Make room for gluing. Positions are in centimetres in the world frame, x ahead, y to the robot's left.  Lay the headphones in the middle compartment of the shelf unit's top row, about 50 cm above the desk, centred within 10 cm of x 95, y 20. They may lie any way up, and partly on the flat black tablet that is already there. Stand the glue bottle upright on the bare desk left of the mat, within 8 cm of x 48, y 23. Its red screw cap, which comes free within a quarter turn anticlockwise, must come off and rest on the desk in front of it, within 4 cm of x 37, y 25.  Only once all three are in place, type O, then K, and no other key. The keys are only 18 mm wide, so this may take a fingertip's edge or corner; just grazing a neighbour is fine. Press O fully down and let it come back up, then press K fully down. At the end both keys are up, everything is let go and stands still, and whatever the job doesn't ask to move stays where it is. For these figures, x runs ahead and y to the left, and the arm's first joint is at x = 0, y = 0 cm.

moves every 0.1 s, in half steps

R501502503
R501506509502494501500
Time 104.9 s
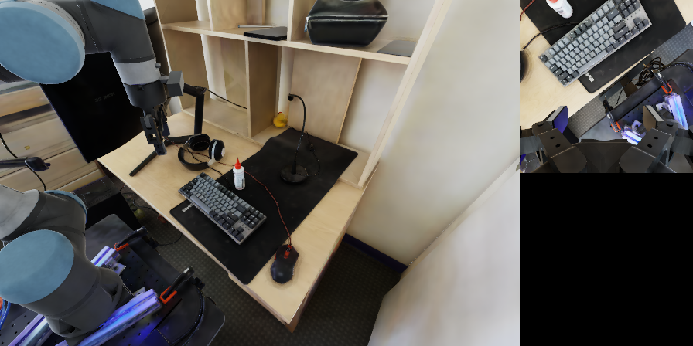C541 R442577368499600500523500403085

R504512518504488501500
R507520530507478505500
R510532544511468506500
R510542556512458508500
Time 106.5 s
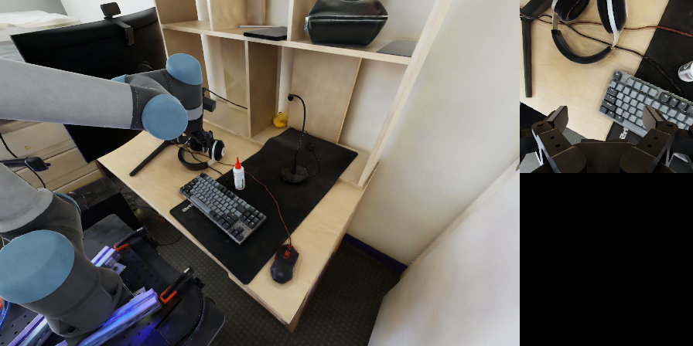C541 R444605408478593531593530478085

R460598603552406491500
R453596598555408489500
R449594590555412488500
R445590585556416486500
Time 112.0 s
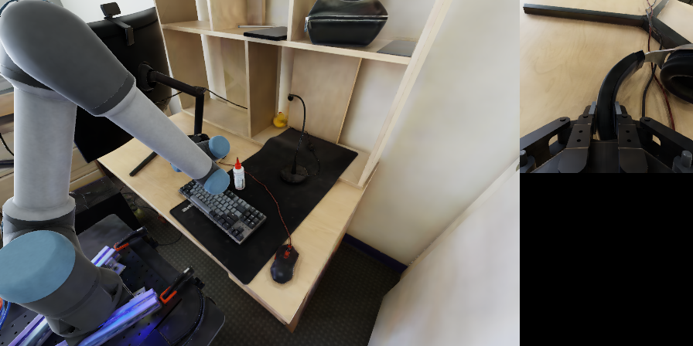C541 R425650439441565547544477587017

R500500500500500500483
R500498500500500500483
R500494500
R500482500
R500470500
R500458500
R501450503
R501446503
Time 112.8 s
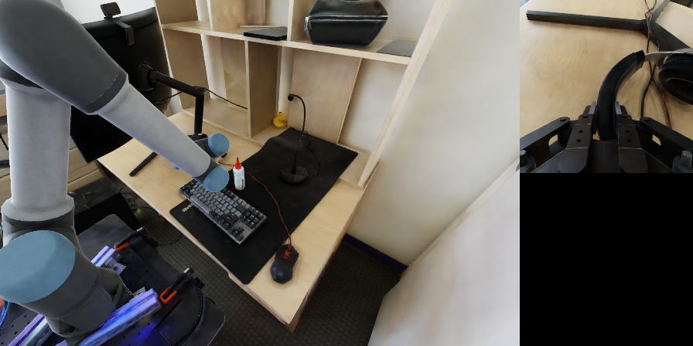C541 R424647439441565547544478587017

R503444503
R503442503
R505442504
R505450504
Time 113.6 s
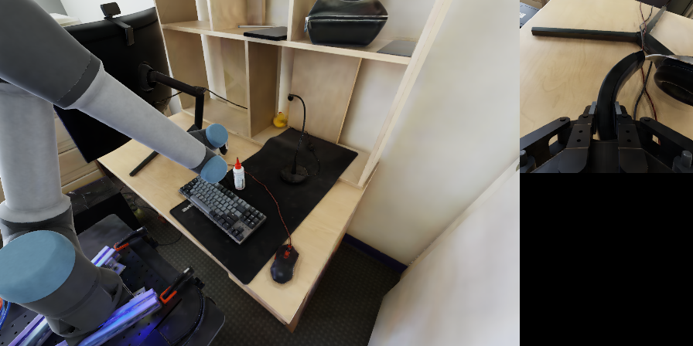C541 R424638439440565547544478587017

R505488504
R505492504
R503496503
hold
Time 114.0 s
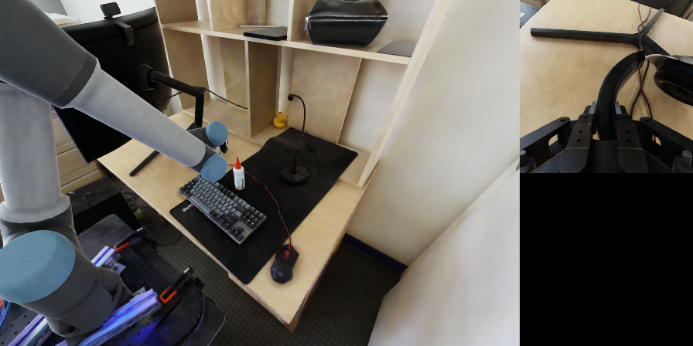C541 R424637439441565547544477587017

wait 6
R499504497
R499504497
R500500500
R506492506496504499490
R514478513491508495490
R525458526487512489490
R537434538484518484490
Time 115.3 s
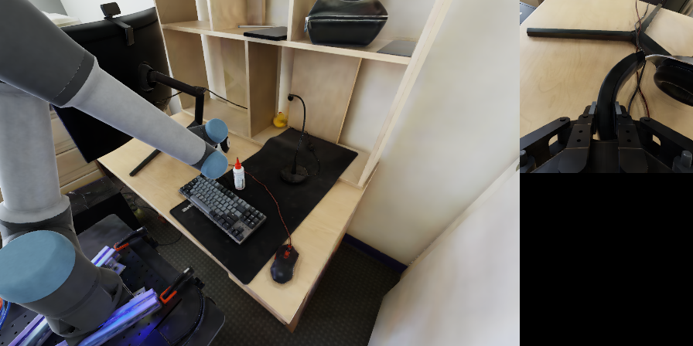C541 R426635441443568547546479586017

R547410548482524479490
R555382560481532474490
R562356566481540470490
R564328571484548467490
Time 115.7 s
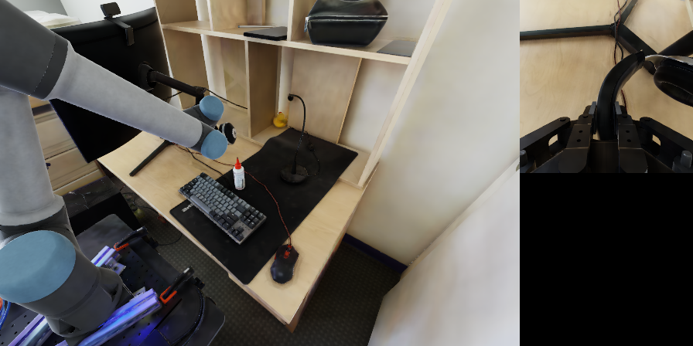C541 R431626446453575546553482583017

R563300573488556466490
R562272572495564466490
R555246568502568469490
R540296550506554477490
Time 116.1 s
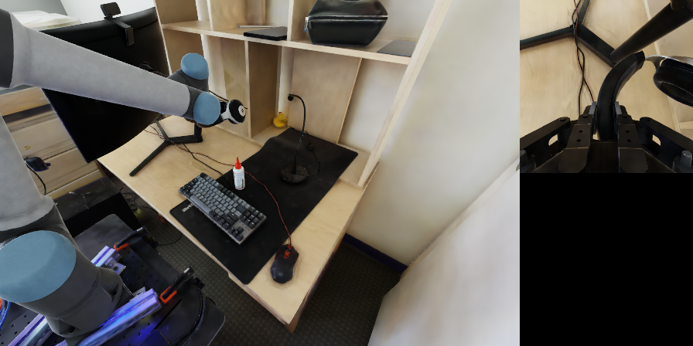C541 R440600456479583551570477567017

R532280543512556479490
R524266534517560481490
R520240528523566483490
R512288519522552486490
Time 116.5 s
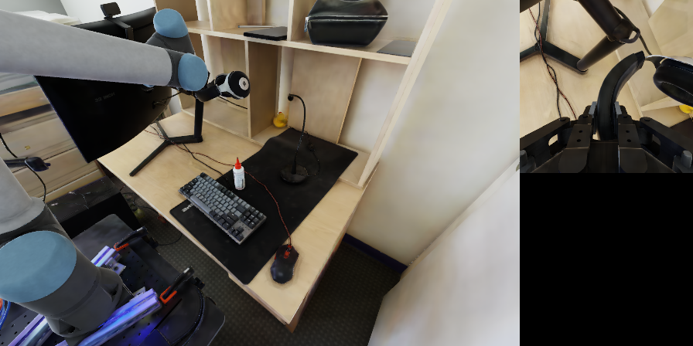C541 R443574460499581558582468547017

R507278511527554488490
R500274500530552492490
R496264492534554493490
R491266484535552495490
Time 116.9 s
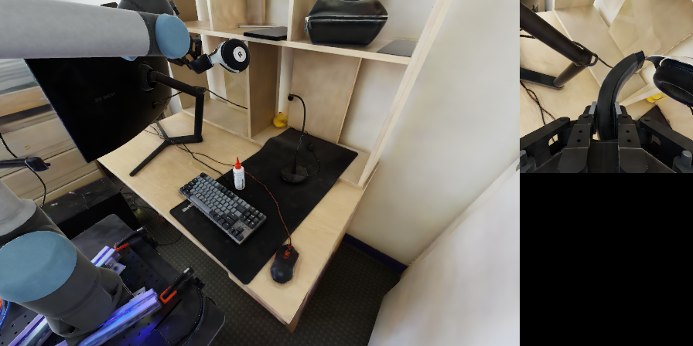C541 R444548461516574565589461524017

R488284479535546495490
R487318476530538498490
R488362479524528498490
R491406484517518500490
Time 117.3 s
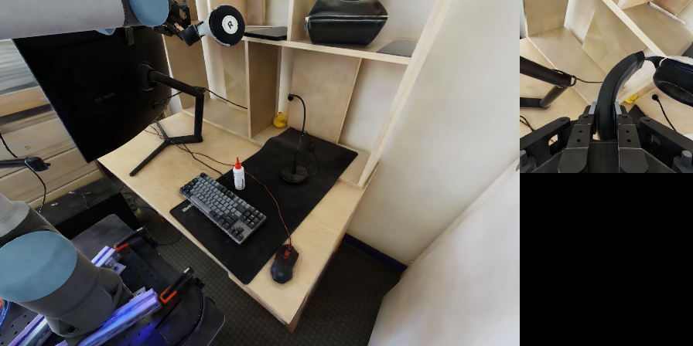C541 R443529459527567570591458505017

R494440487511510500490
R496462492507504498490
R498476495
R498482495
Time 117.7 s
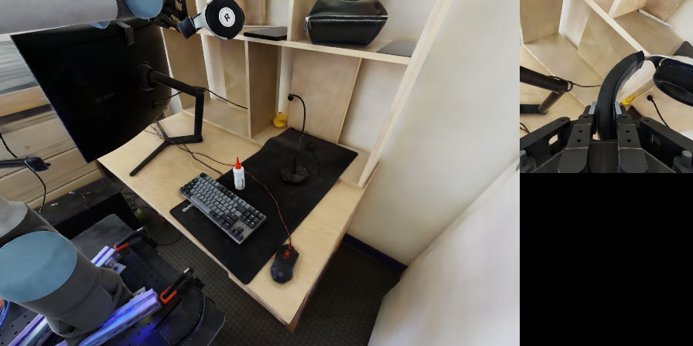C541 R442523459529564571591458500017

R498484495
R497486497
R499490497
R498494499
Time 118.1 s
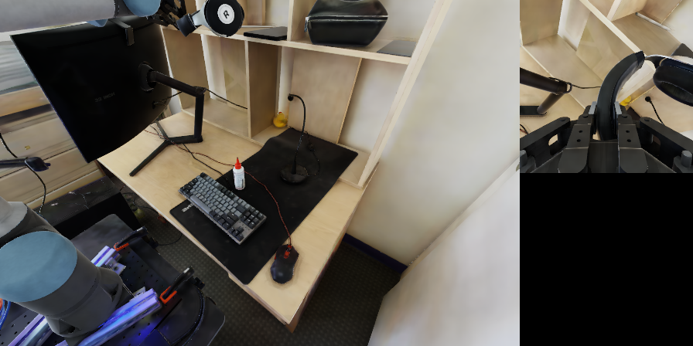C541 R442521458530563572591458499017

hold
hold
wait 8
R506500506
R515494524
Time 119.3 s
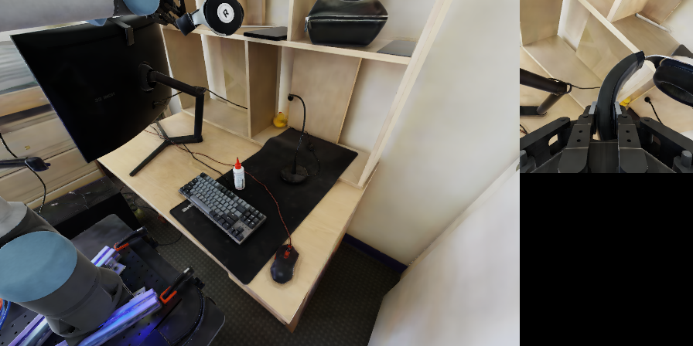C541 R442521458530563572590457499017

R529484550
R548474582
R564466614
R580464640
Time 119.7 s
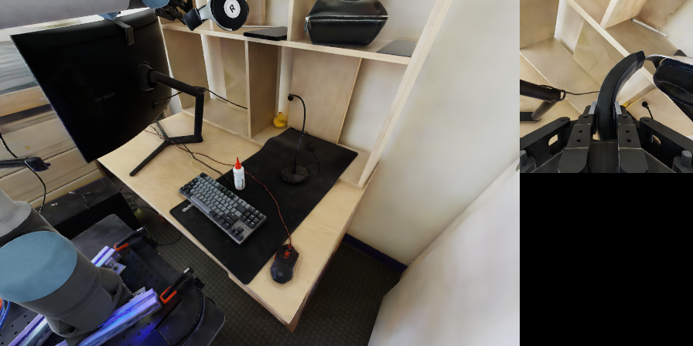C541 R447518467530563572590457499017

R592468661
R599476677
R603488684
R601504684
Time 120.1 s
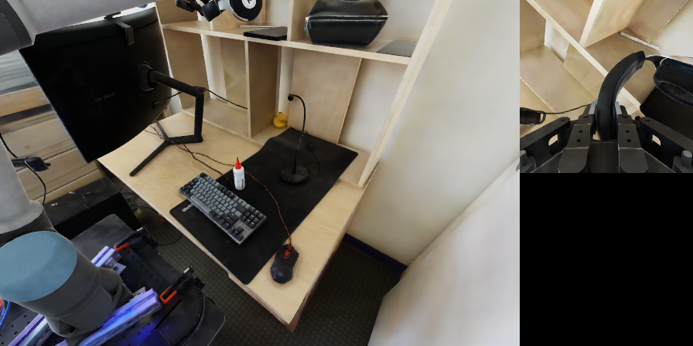C541 R458514487530563572590457499017

R597518678
R589530664
R578540646
R567544623
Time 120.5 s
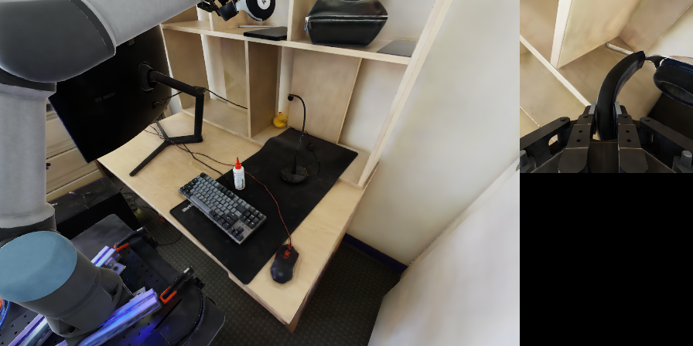C541 R469517507530563572590457500017

R552542599
R537536570
R525526545
R514516526
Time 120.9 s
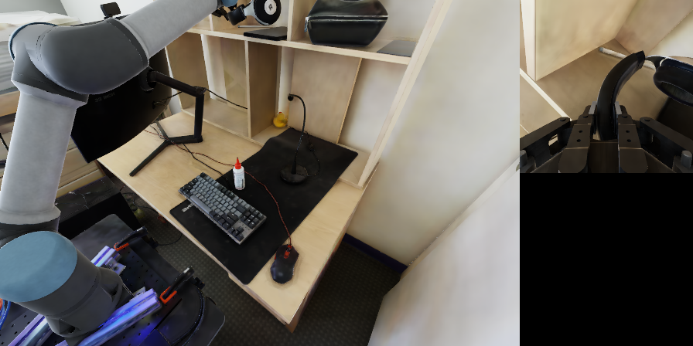C541 R475521517530563572590457500017

R508510513
R504506508
R501504504
hold
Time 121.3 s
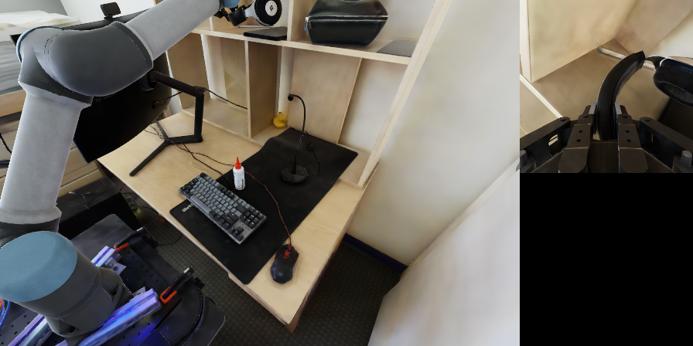C541 R475521518530563572590457499017

hold
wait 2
R504508508
R509516516
R513522524
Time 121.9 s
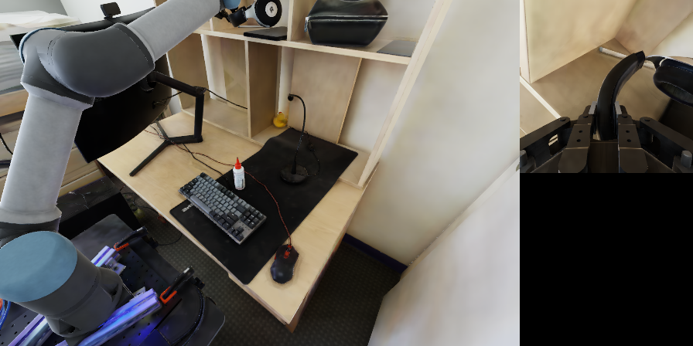C541 R476523519530563572591458499017

R515526529
R514524526
R510522518
R507520511
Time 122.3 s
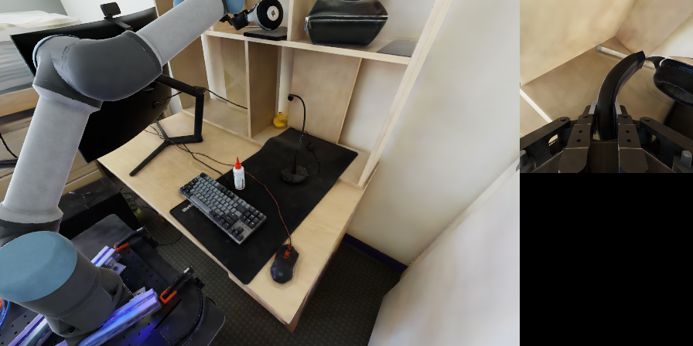C541 R477526522530563572591458499017

R502516505
R501516503
R501516503500500500533
R500514500500500500533
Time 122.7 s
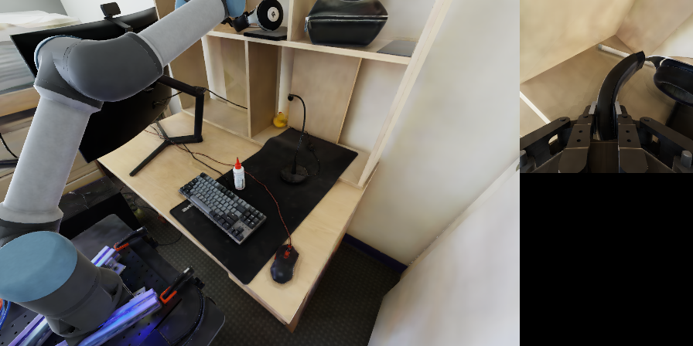C541 R478527523530563572591457499017

R500508500500500500533
R498504499500500500533
R499500497500500500530
R499498497500500500514
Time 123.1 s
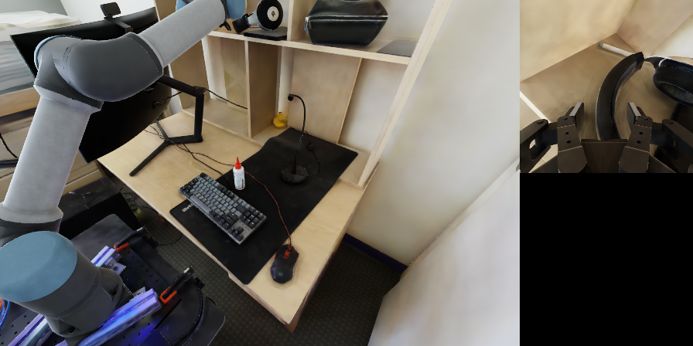C541 R478528523530563572591458499050

R495488490500500500505
R491478484500500500505
R486470478500500500505
R484466473500500500505
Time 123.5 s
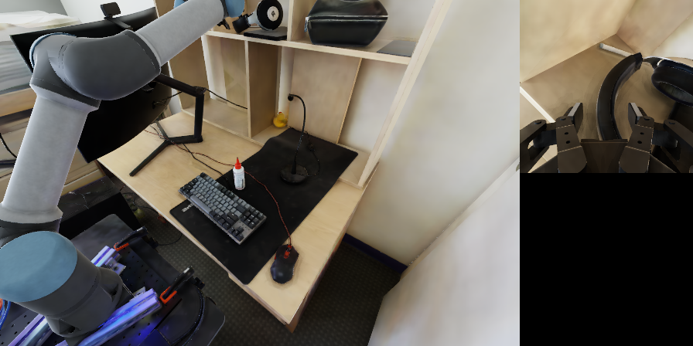C541 R477527522530563572591458499052

R483464471
R483462471
R483462471
R483462471
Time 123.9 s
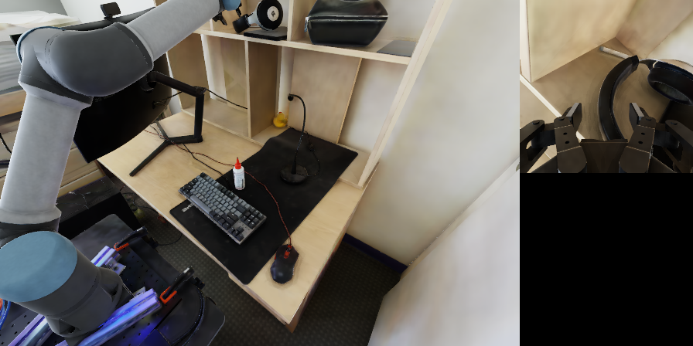C541 R475522518530563572591458499055

R485468476
R484470473500500500505
R483472471500500500505
R481472468500500500505
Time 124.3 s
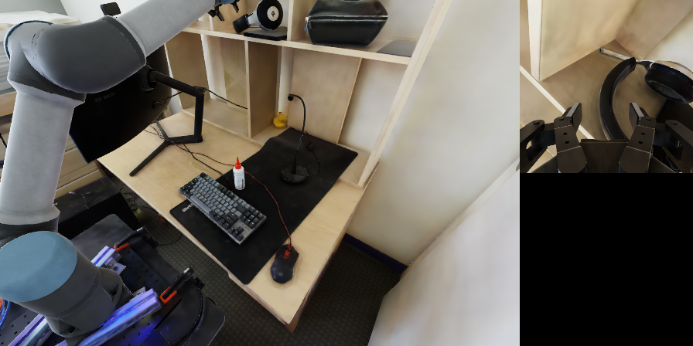C541 R473519516530563572591457499055

R480472466500500500505
R479470463
R479470463
R479470463
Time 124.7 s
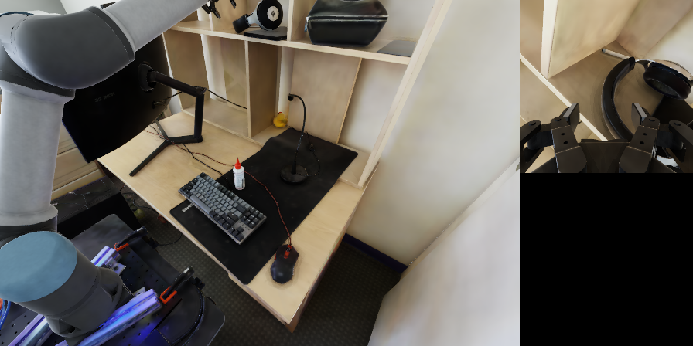C541 R471516511530563572591458499060

R479470463
R483476469
R483476469
R483474469
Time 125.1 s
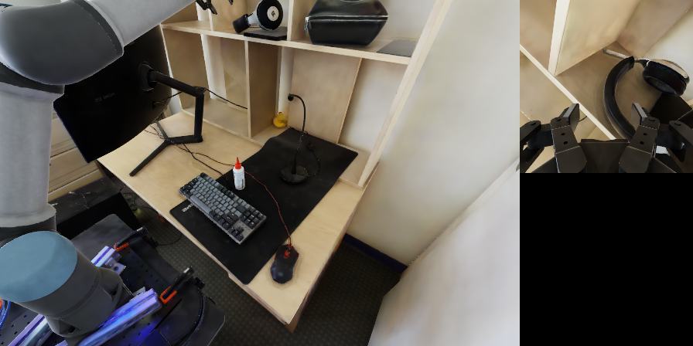C541 R468513507530563572591458499060

R482472466
R481472464
R481472464
R480472461
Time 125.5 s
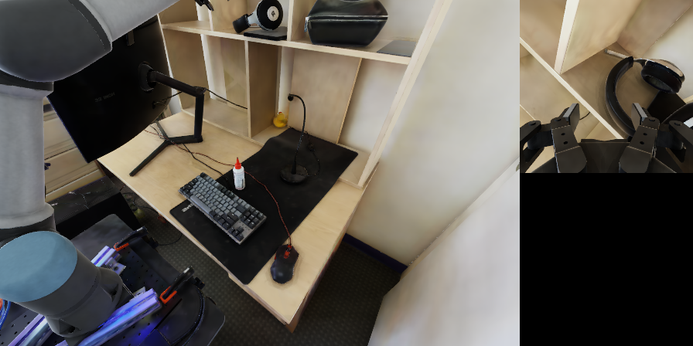C541 R466510504530563572590457499060

R481472464
R486480472
R491486482
R495492490
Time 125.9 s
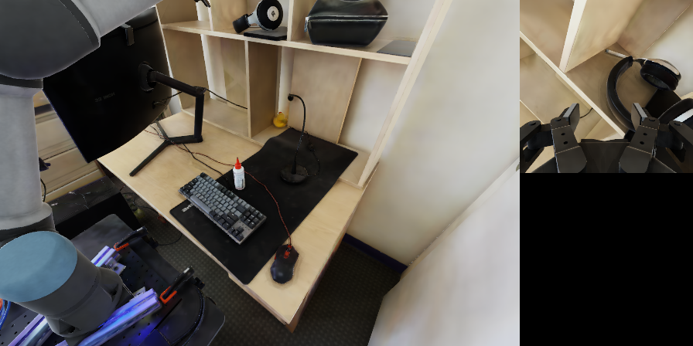C541 R464507500530563572590457499060

R498496493
R499498496
hold
hold
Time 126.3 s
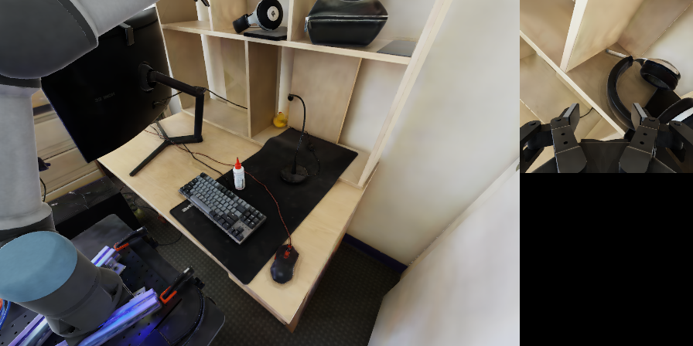C541 R464507499530563572591458499060

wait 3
R508508496499502504500
R522532486497510509500
R542570470493522521500
R567616447488536534500
R589662421484552547500
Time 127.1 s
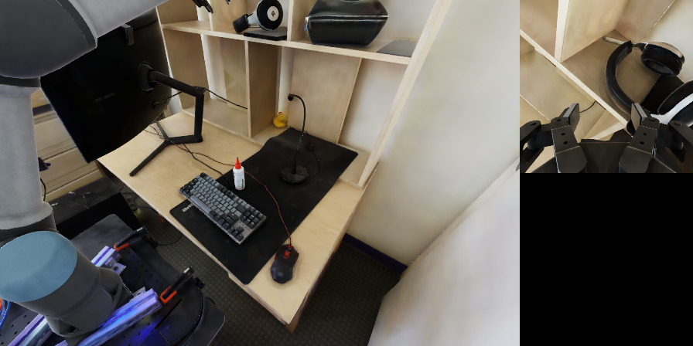C541 R468514496530567568593465493060

R607704389480566559500
R586670405484556547500
R586694380482566553500
R584718351478576556500
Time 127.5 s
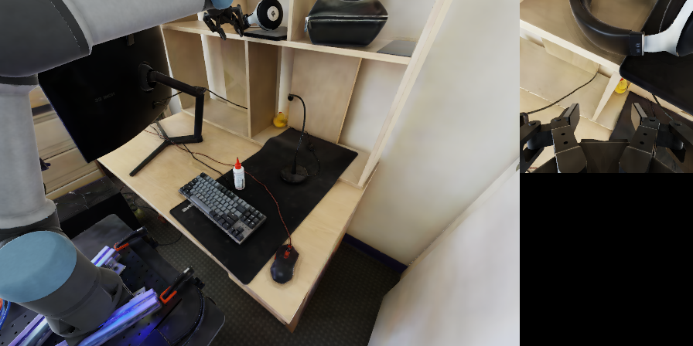C541 R480536484530579554594484471060

R564676376482562547500
R563704344480576552500
R554724315476586555500
R538680348480570544500
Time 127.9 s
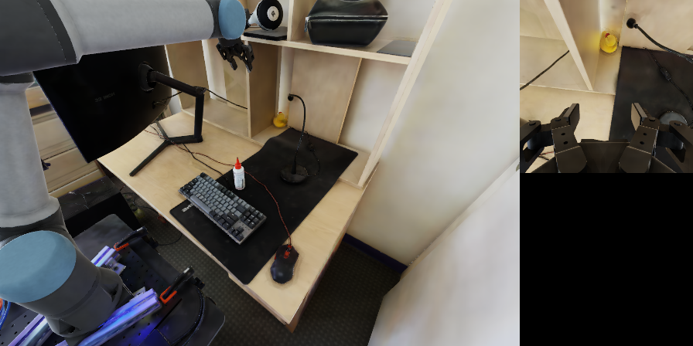C541 R488561466525589538583500444060

R527700319477580547500
R512708301475588548500
R505664339479570537500
R491672319476578538500
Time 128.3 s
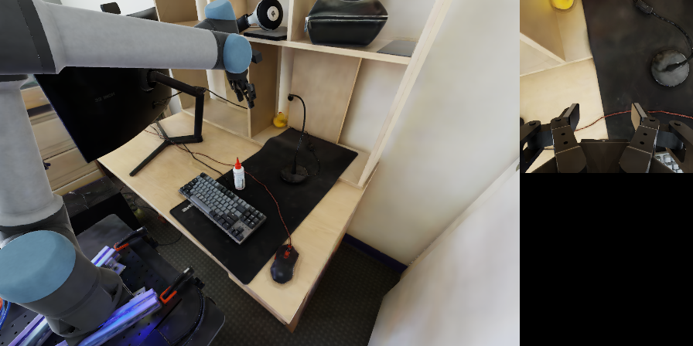C541 R490584444517596522559508420060

R476670314474578538500
R464670305472582537500
R468630349479564529500
R464616360479558524500
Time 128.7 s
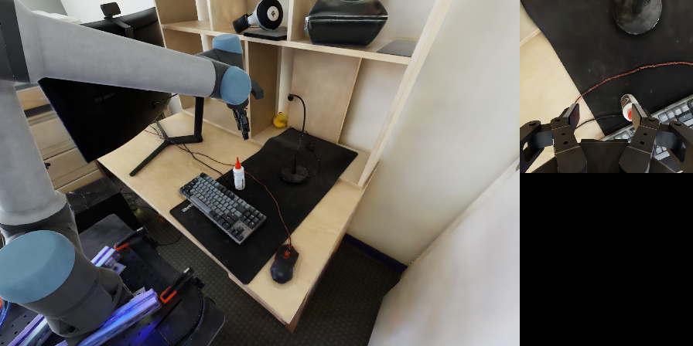C541 R487603423507599508531505405060

R464594384482548521500
R469574407486538516500
R478550435490526511500
R486530461494516506500
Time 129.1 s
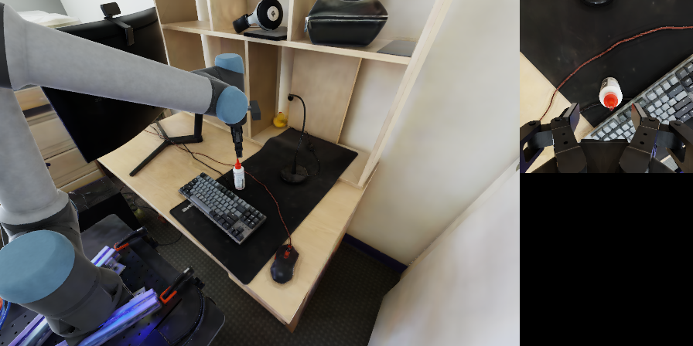C541 R483613411501600501514501401060

R493516478497510503500
R497508490
R499504496
hold
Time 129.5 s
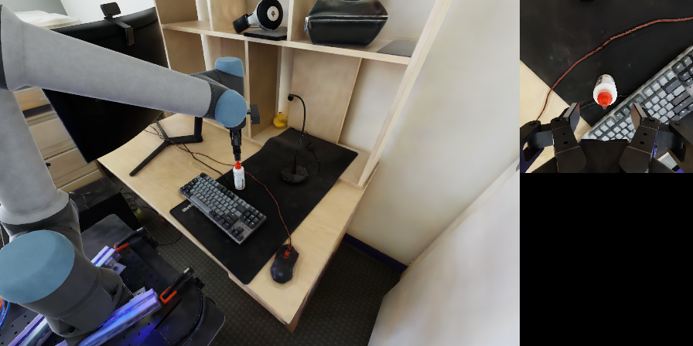C541 R483614409500600500511500401060

hold
hold
hold
R500512500500498500506
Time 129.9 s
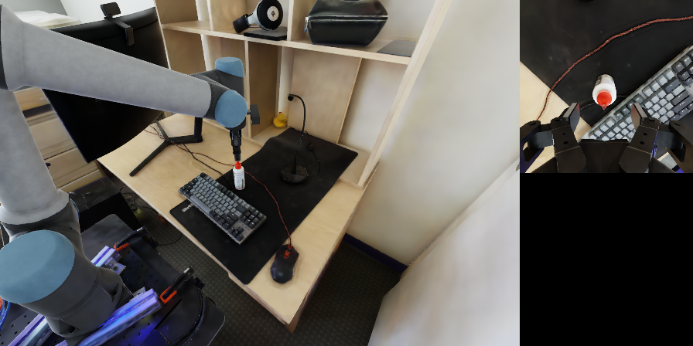C541 R483614409500600500511500401060

R499524502500498500506
R499536502500498500506
R499544502500500500506
R497550501
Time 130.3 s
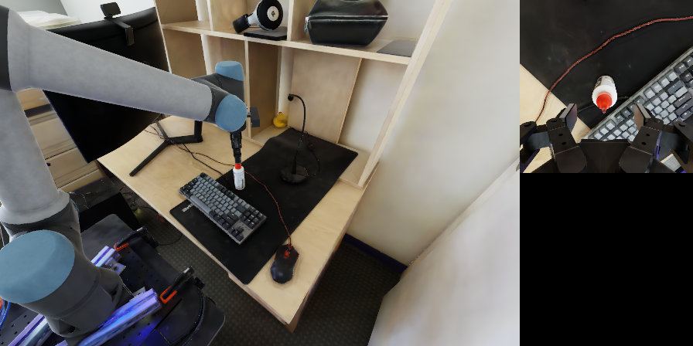C541 R483617409500600500511500401066

R497552501
R497554501
R497556503
R497546503
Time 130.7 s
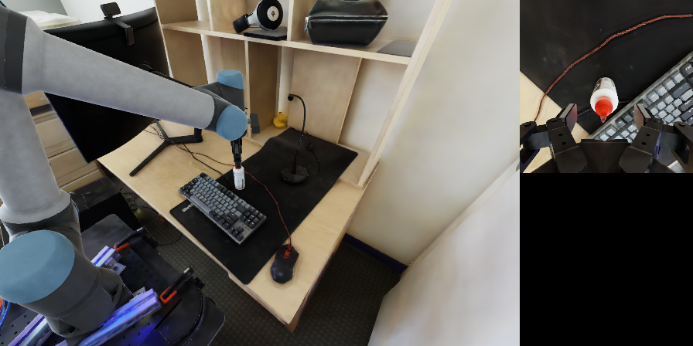C541 R483623409500600500510500401066

R497548503
R495548502
R495550502
R495544502
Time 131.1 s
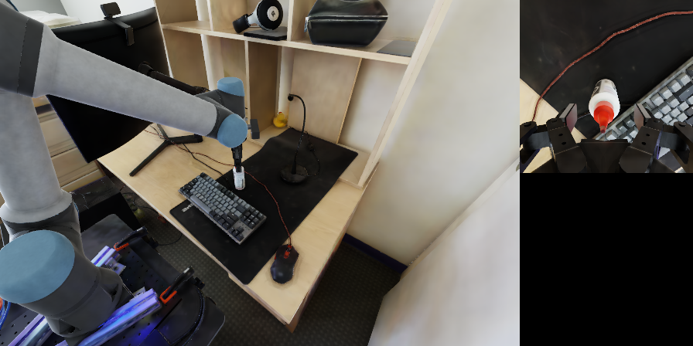C541 R483627409500600500510500401066

R495538502
R497530503
R497524503499498502487
R497520503499498502487
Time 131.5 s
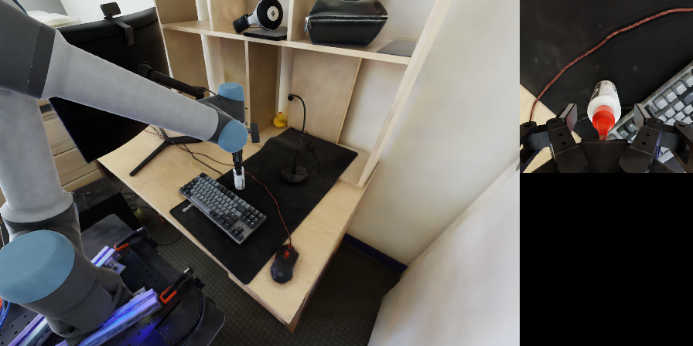C541 R483631409500600500510500401066

R497516503499498502487
R495512502
R495510502499498502494
R496508501
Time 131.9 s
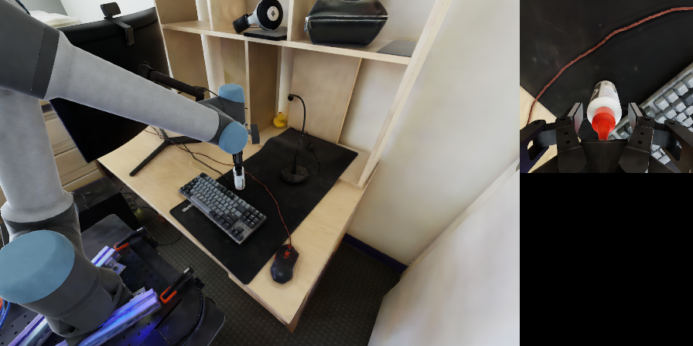C541 R482632410500600500511500401053

R497508501500498500460
R497508501500500500460
R499506502500500500460
hold
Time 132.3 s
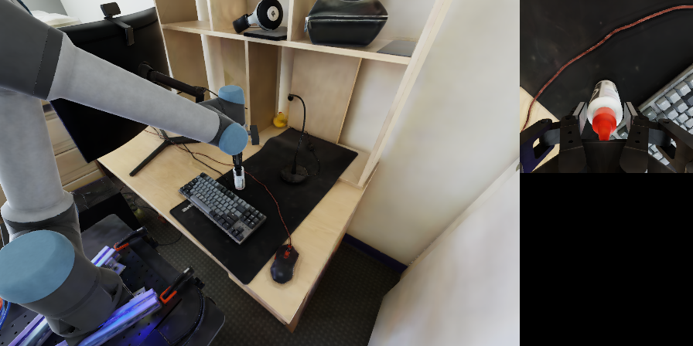C541 R482633410500600500511500401041

R500500500500500500460
R500500500500500500462
R500496500500500500462
R500492500500500500462
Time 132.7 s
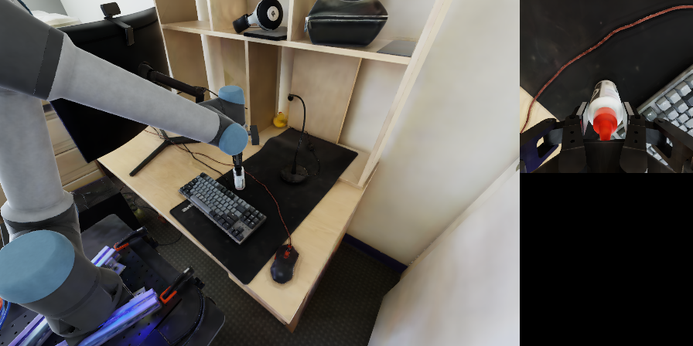C541 R482633410500600500511500401038

R500480500
R500468500
R500456500
R502448501
R504442501
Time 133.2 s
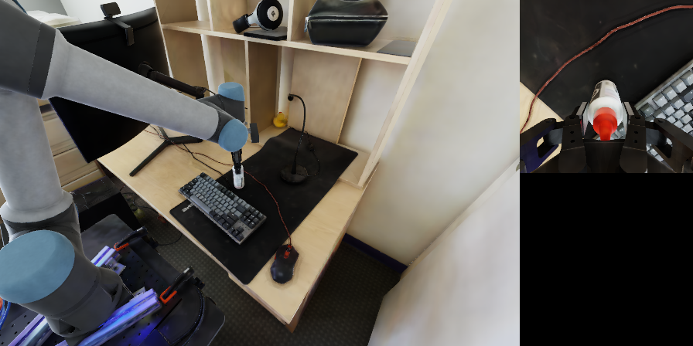C541 R482630409499600500511500401038

R503440503
R505438504
R505436504
R505446504
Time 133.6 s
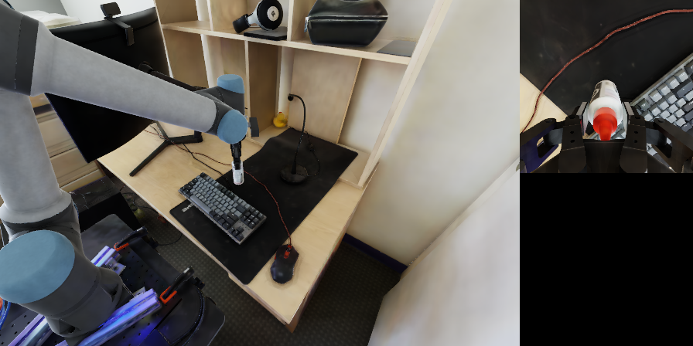C541 R482625409499600499512500401038

R504444501
R504444501
R504442501
R504438501
